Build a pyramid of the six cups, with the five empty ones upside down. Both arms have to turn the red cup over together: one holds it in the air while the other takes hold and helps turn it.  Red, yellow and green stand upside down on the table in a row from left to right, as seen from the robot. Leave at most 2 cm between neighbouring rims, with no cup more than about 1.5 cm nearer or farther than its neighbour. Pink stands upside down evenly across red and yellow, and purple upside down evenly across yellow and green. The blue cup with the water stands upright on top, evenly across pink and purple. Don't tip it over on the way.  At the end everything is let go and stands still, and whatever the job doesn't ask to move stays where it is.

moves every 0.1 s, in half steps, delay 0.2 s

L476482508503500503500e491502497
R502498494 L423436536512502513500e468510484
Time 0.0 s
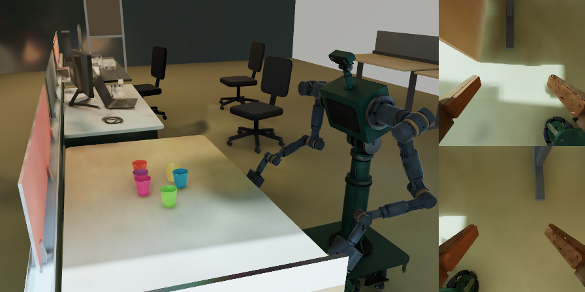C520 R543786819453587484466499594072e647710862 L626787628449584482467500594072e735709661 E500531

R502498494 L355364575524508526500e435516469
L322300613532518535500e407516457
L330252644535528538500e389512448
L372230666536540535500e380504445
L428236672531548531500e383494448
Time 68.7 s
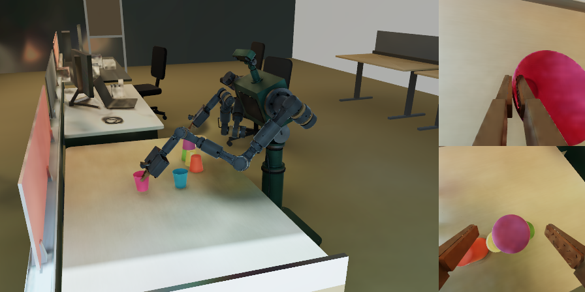C520 R460668790435576499499501600071e517681827 L411693679436576486465488593004e526673680 E512549

hold
hold
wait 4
R494500494496500500500e498500499
R480502479481500496500e496502502
R464502460460502493500e492504505
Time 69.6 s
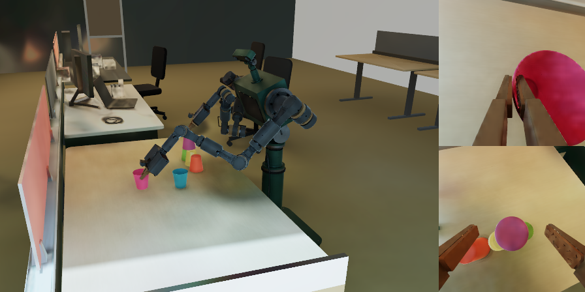C520 R459667790435576499499501600071e516680826 L411692679436575487465487593004e525673682 E512549

R452496444442504488500e490508508
R445484437426506484500e488510509
R439464438415510479500e489512510
R436444448408514478500e489512510
R435424464405516476500e488512512
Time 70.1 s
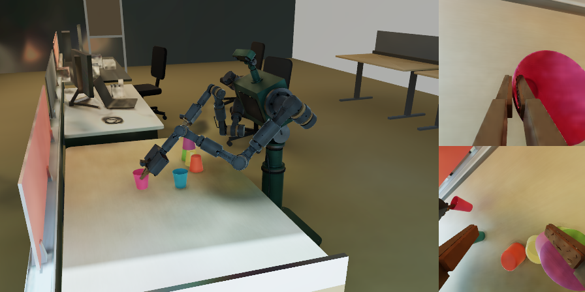C520 R448664775443573462505549587071e514681827 L411691679436575487465487593004e525673682 E512549

R438410486406516474500e489512510
R442404507415516475500e490510508
R449412523427514478500e491506507
R460430528444510485500e494506506
R475460522467506492500e498504503
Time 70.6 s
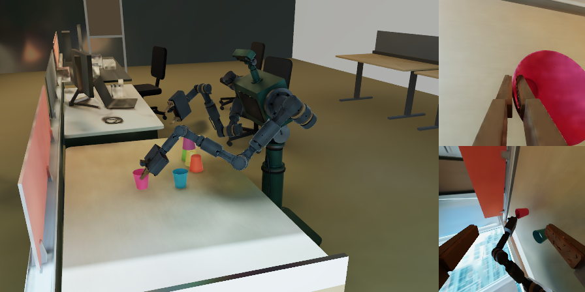C520 R432642769447534422531593519071e512684830 L411691679436575487465487593004e525673682 E512549

R489486510489502496500e499502502
hold
hold
hold
hold
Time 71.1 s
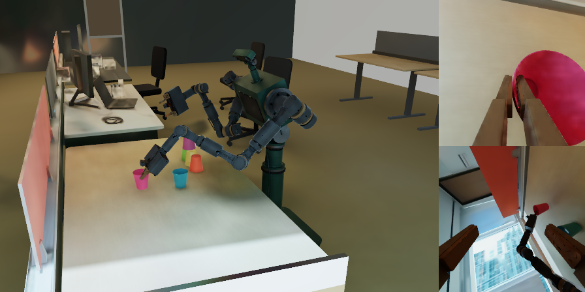C520 R428634773445520419536593498071e511684830 L411691679436575487465487593004e526674684 E512549

L499500530509502501497e500504512
L498492604536508505497e501518540
L505470687569514513497e507536579
L518434739595518517497e515546611
L535388745612518520497e523542633
L554346707616516520497e531534642
L566330647612514520497e535520640
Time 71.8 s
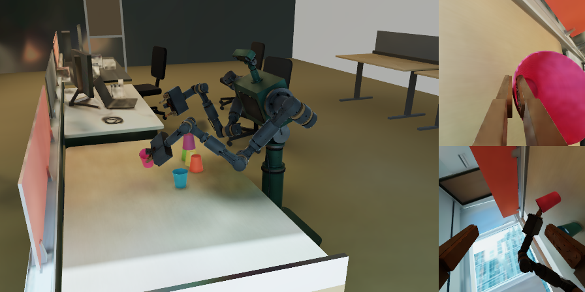C520 R428634773445520419536593498071e511684830 L413681721430562535480435574003e527680700 E512549

L565338586598508519497e536508624
L556374536575502515498e530500597
L537426508544500508498e521498559
L515474502517500503498e507498523
L502496501
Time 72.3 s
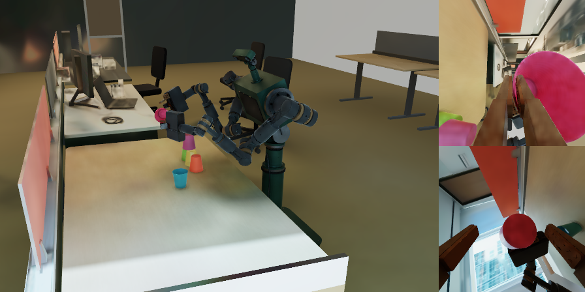C520 R428634773445520419536593498071e511684830 L429641749429498570499400496003e535684730 E512549

hold
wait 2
R504498489497498501500 L500500512
R505498480 L499500521
R503500479498496499500 L498502522
R503498479e484506511 L497502521
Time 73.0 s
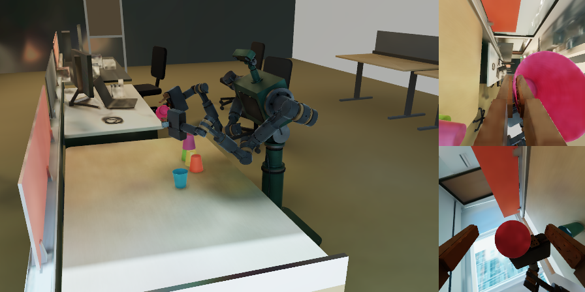C520 R428634772445518418536593497071e511684831 L429640750429497570499400495003e536684734 E512549

R504498481498498499500e482508515 L498502520
R503500488 L501502514
R501500491 L501502510
R500502493 L498502508
R500500496500498500484 L500500504
